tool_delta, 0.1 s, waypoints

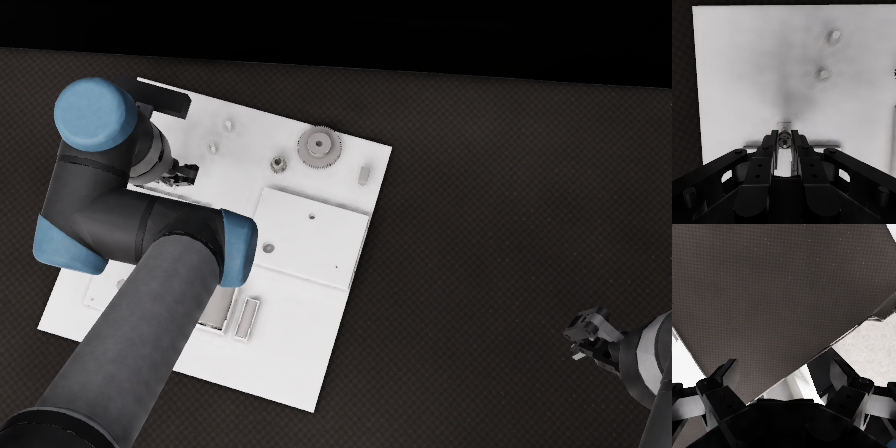R 270 801 80, 1 100 -1, 75 -1 -66, 85. L -233 1058 381, 4 99 13, 96 0 -29, 12. Camera 1111, 0 96 28, 100 0 0

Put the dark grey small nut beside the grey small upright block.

R500500500 L500500505500498500488
